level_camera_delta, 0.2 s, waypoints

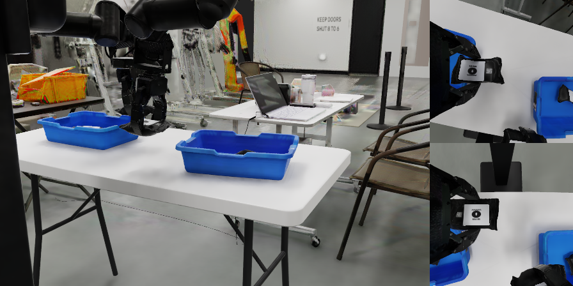R -187 273 1184, -11 99 4, 48 1 88, 80. L -260 265 1434, 16 99 -3, -25 1 -97, 73. Camera 382, 0 25 97, 100 0 0

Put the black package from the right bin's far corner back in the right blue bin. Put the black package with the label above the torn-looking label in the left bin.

R529499502499504499478 L478500509501495499476
